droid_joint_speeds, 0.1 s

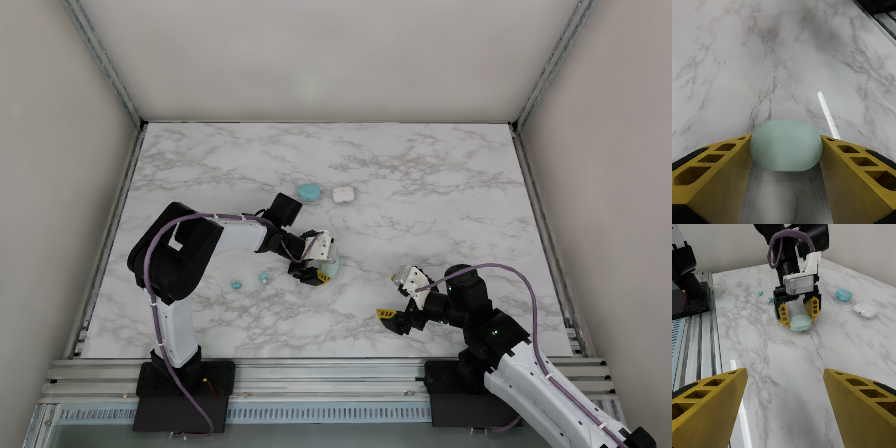R joints 33 26 10 -17 -28 -18, 150 -123 114, 40 79 -47, 89 -45 0, 79. L joints -31 111 54 -8 45 61, 257 2 26, -13 -76 -63, -98 21 -5, 60. Camera -164 1 956, 50 -1 -86, -1 -100 1

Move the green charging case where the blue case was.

[0.00, 0.00, 0.00, 0.00, 0.00, 0.00, 0.16, 0.01, 0.00, 0.01, 0.01, 0.01, 0.00, 0.38]
